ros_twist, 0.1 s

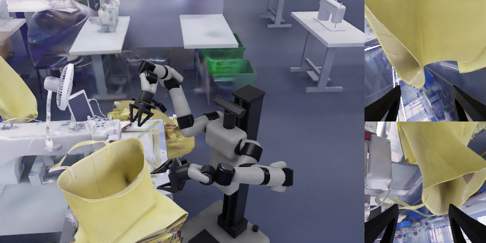R 476 -122 766, 58 12 -80, 7 98 20, 59. L 563 128 678, 64 -66 -40, -5 48 -88, 59. Base. Camera 1040 834 1517, -53 -63 -56, -76 65 0

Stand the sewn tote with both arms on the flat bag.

right_twist: {linear: {x: -0.024, y: -0.001, z: -0.008}, angular: {x: -0.01, y: 0.02, z: 0.01}}
right_gripper: {position: 0.060}
left_twist: {linear: {x: -0.029, y: 0.011, z: 0.009}, angular: {x: 0.00, y: 0.00, z: 0.00}}
left_gripper: {position: 0.060}
cmd_vel: {linear: {x: 0.000, y: 0.000}, angular: {z: 0.00}}
